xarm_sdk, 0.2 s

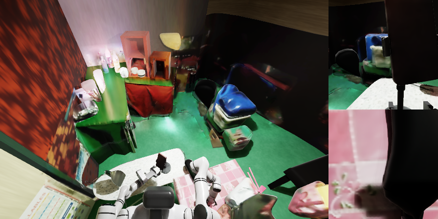R 120 -375 49, -19 2 -98, 24 -97 -7, 17. L 379 19 121, 63 -72 -27, -76 -65 -5, 55. Camera -83 -48 1335, 71 0 -71, -1 -100 -1
right.set_servo_cartesian([120.4, -375.0, 49.2, -176.1, 10.4, 14.8])
right.set_gripper_position(230)
left.set_servo_cartesian([379.1, 18.9, 120.9, -170.6, -73.9, -58.6])
left.set_gripper_position(724)

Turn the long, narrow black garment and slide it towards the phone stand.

right.set_servo_cartesian([129.9, -380.7, 49.2, -176.9, 9.5, 23.3])
right.set_gripper_position(0)
left.set_servo_cartesian([379.3, 19.2, 121.2, -170.3, -73.9, -58.9])
left.set_gripper_position(709)
